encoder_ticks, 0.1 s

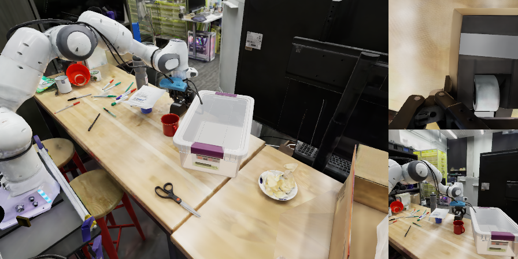R joints 11 45 -16 -81 11 125 -23, 727 -21 47, -2 -4 -100, -28 96 -4, 69. Camera 22 -794 699, 57 55 -62, 69 -72 0
2172,2556,1867,1129,2171,3470,1788,69

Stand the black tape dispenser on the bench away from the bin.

2160,2566,1880,1124,2195,3493,1780,29
